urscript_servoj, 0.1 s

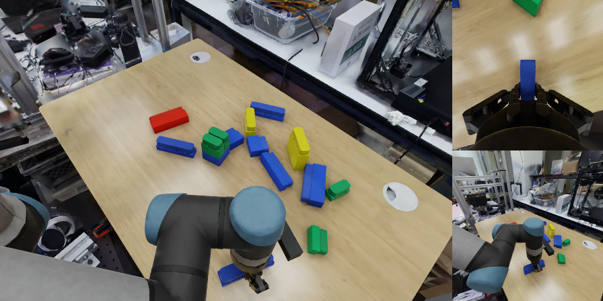R joints -218 -76 118 -131 -90 -25, 472 -200 54, 0 0 -100, -22 -97 0, 29. Camera 349 -300 671, 35 51 -79, 82 -57 0
servoj([-3.8092, -1.3338, 2.0544, -2.2896, -1.5680, -0.4419])
rq_move(168)

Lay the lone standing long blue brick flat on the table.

servoj([-3.8793, -1.2469, 2.0072, -2.3286, -1.5686, -0.7259])
rq_move(255)
